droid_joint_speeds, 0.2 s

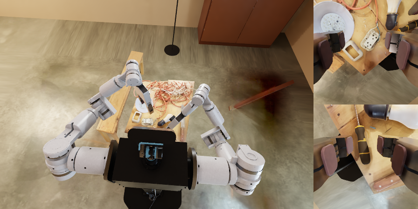R joints 144 -92 52 91 -126 117 12, 347 -82 55, -4 31 -95, 75 -62 -23, 64. L joints -151 -100 142 -91 -56 120 -29, 472 82 165, 0 -14 -99, -79 -61 8, 102. Camera -142 -23 1273, 50 3 -86, 8 -100 1

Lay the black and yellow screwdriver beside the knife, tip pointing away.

[0.21, -0.44, -0.64, 0.18, -0.37, 0.29, -0.42, 0.39, 0.00, 0.00, 0.00, 0.00, 0.00, 0.00, 0.00, 0.01]
